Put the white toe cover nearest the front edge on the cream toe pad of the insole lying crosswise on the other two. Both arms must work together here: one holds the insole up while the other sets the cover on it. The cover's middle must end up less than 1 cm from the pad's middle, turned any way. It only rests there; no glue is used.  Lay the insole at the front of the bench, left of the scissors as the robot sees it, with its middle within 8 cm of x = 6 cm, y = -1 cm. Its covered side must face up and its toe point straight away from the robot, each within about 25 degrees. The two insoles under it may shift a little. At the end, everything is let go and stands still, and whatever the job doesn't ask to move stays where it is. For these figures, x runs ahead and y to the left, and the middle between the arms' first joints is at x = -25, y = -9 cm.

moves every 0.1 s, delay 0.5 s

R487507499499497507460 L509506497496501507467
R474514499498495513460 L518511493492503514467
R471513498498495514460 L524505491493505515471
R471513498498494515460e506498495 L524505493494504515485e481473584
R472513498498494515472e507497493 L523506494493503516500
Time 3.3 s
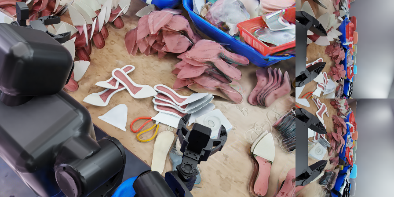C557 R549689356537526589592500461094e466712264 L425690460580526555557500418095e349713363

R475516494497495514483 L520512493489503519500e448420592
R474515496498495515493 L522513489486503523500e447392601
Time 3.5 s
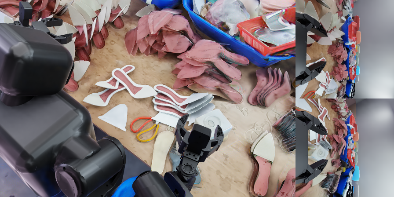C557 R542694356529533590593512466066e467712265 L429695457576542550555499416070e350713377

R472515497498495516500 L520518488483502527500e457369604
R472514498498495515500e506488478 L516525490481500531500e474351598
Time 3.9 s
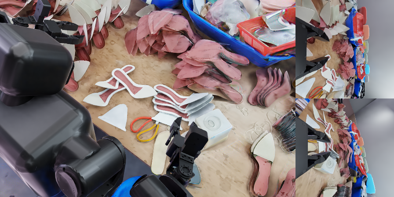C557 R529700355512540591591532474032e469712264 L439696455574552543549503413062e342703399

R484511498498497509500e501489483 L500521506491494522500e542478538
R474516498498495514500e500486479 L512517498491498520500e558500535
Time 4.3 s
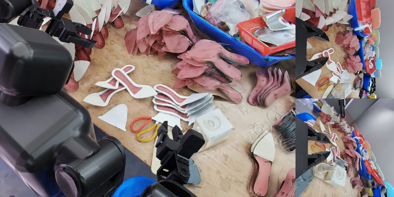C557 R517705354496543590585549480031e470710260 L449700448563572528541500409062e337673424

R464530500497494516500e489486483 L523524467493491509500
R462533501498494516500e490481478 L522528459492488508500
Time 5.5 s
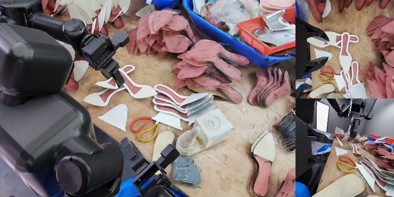C557 R477739355451534580544589489031e467698245 L470731413512599509578497438062e385671442

R494506500 L503507499
R499502501 L501503499e503497501
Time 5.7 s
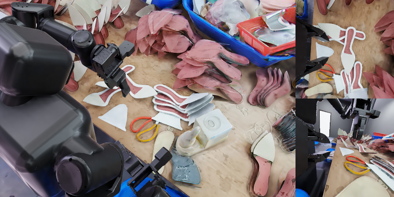C557 R469745355444530577535593490031e468699246 L473739408506600506584498446062e391673441

Le502496501
hold
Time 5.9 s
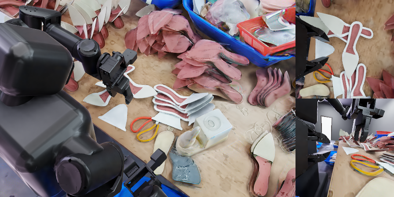C557 R465750355440526576529595490031e469700246 L473746404503600504587500450062e395675440

hold
hold
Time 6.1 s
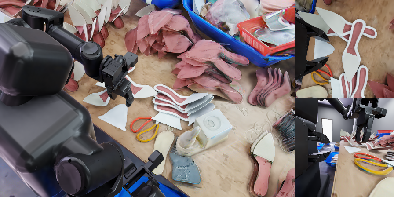C557 R463751355439526575527596489031e470700247 L474747404502600503588500452062e396674440

hold
hold
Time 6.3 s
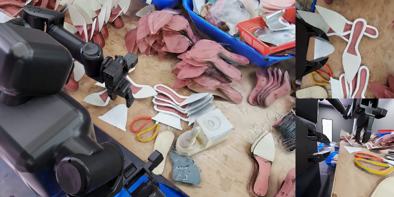C557 R463751355439526575527596489031e470700247 L474747404502600503588500452062e396674440

L503516505
L506532510
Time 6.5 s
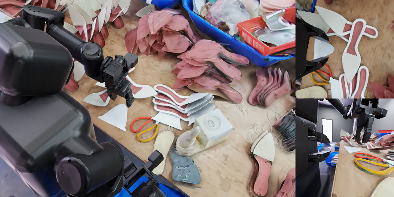C557 R463751356439526575527596490031e470700247 L474747404502600503588500452062e397674440

L501531508
L499521502e507495500
L499511499e508489503
L499505503
L496502496
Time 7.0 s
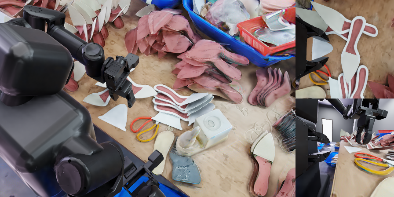C557 R463751355439526575527596490031e470700247 L476753406503600503588499452062e397675439

L493502488500501500500
L491502483500508501500e505492502
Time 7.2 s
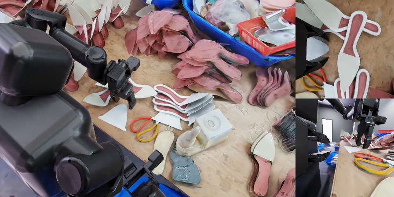C557 R463751355439526575527596490031e470700247 L476758406502600502588499452062e398675439

L491502483500514501500e508487503
L492502483500517501500
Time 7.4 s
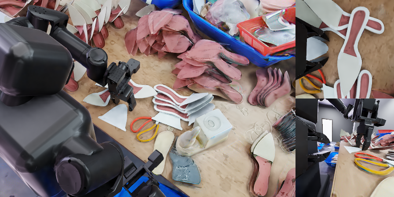C557 R463751355439526575527596490031e470700247 L476759407502600503588499452062e399674439

L493502483500517501500
L493502483500518501500
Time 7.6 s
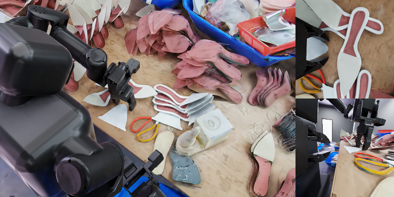C557 R463751355439526575527596490031e470700247 L475759405503600503588499452062e400673440

L493502483500518500500
L494502483500517500500
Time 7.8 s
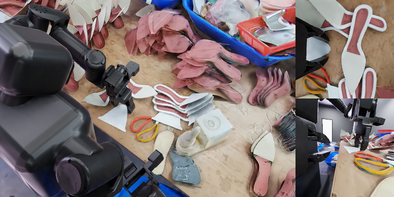C557 R463751355439526575527596489031e470700247 L474759401503600503581499441062e401671440

L493502482499517501500e513489499
L493502482499518501500e514489498
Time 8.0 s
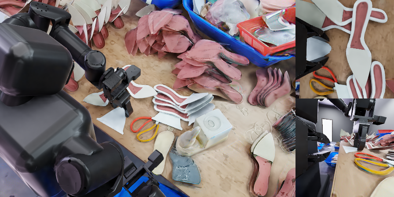C557 R463751355439526575527596489031e470700247 L473759397503600503573500432062e403669440

L500500500500500500500
L500500500500500500500
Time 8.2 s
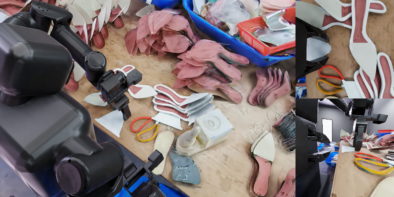C557 R463751355439526575527596489031e470700247 L472759395504600503566500425062e404669440

hold
L499500498
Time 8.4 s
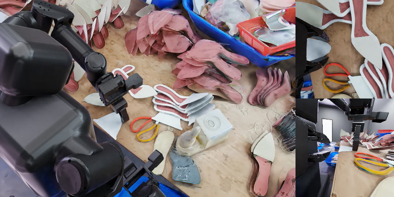C557 R463751355439526575527596489031e470700247 L472758392504600502557499418062e406667440

hold
hold
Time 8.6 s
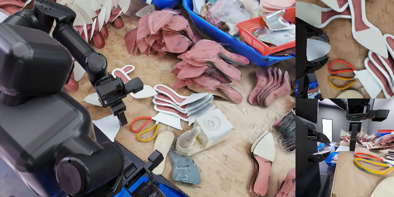C557 R463751355439526575527596489031e470700247 L471759390504600502554499416062e407666440

L496501495500507501500
L493501490501513501500
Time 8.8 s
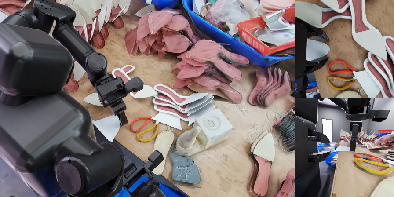C557 R463751355439526575527596489031e470700247 L471759390504600501553499415062e407666440

L495501493501508501500
L497501497
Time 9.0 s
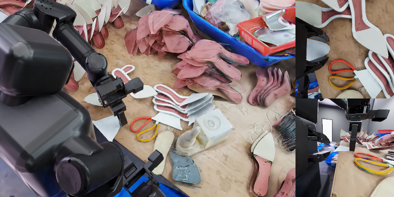C557 R463751355439526575527596489031e470700247 L471759390504600501552499415062e407665440

L504491503499506499500
L509481508499512497500
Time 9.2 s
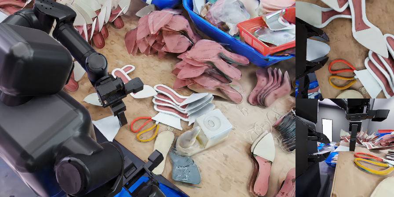C557 R463751355439526575527596489031e470700247 L471759389504600501549499413062e408665440

L512476516500514495500
L510478519500515494500
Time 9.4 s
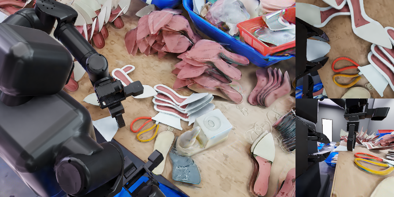C557 R463751355439526575527596489031e470700247 L470759388504600502543500410062e409665439

L507480522500515494500
L505481523500515495500
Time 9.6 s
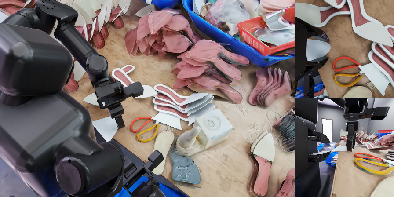C557 R463751355439526575527596489031e470700247 L469758387503600500539499408062e409663440

L505482523500515495500
L505482523500515494500e486490505
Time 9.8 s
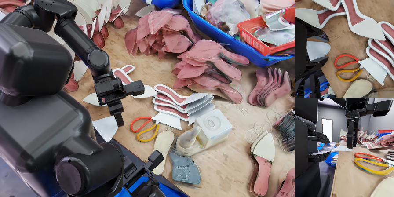C557 R463751355439526575527596489031e470700247 L472752391508600499525497403062e409658441

L504482523499515494500e485494505
L505483522499515495500
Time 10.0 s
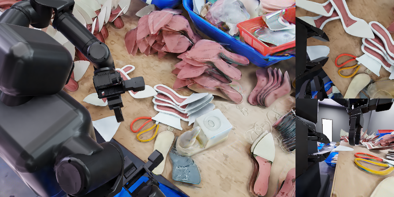C557 R463751355439526575527596489031e470700247 L473749393511599497516496401062e407655442

L506488524500516495500
L506492526500516494500
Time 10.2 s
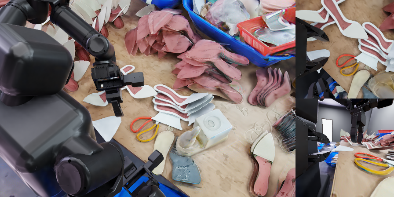C557 R463751355439526575527596489031e470700247 L473746398514599495504495400062e405652443

L505498527499515495500
L504502525499515495500
